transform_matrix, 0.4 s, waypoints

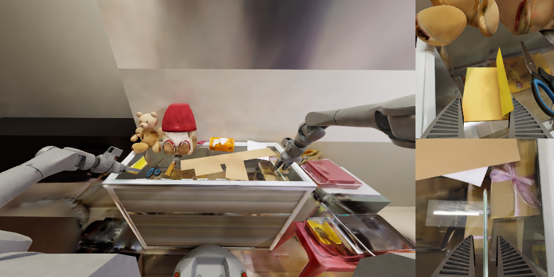R 484 -454 32, 26 1 -97, 2 -100 0, 40. L 480 515 23, 61 -20 -77, -31 -95 0, 84. Base. Camera -107 27 596, 87 0 -50, 0 -100 1
right matrix: 0.966 0.019 0.259 0.484 0.019 -1.000 0.005 -0.454 0.260 0.000 -0.966 0.032; gripper: 0.040
left matrix: 0.729 -0.315 0.608 0.480 -0.239 -0.949 -0.205 0.515 0.642 0.004 -0.767 0.023; gripper: 0.084
base: 0.000 0.000 0.000

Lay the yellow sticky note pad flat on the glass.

right matrix: 0.966 0.019 0.259 0.484 0.019 -1.000 0.005 -0.453 0.260 0.000 -0.966 0.024; gripper: 0.024
left matrix: 0.722 -0.320 0.613 0.483 -0.246 -0.947 -0.205 0.515 0.646 -0.003 -0.763 0.022; gripper: 0.077
